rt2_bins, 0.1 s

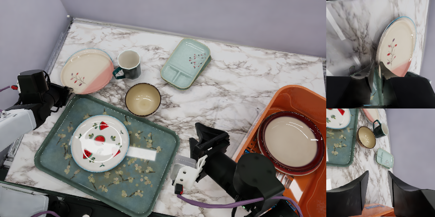R 279 -55 248, 53 78 -34, 63 -9 77, 45. L 403 419 45, 64 31 -71, 77 -24 59, 14. Camera 141 -10 751, 35 8 -93, 21 -98 -1

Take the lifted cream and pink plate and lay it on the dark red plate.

0 128 128 128 128 128 128 123 128 128 128 128 128 128 224
